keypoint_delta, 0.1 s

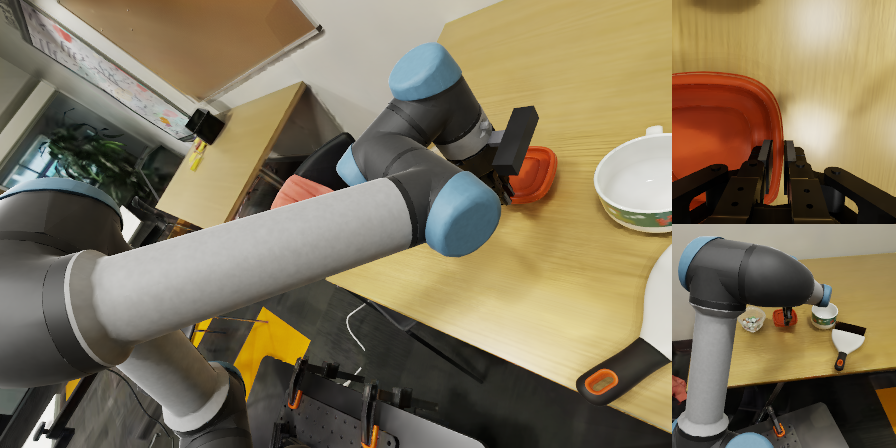R -68 509 379, -2 100 0, -56 -1 -83, 9. Camera 585, -54 60 60, 74 67 0

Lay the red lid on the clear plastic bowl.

R502479500497500495507500509
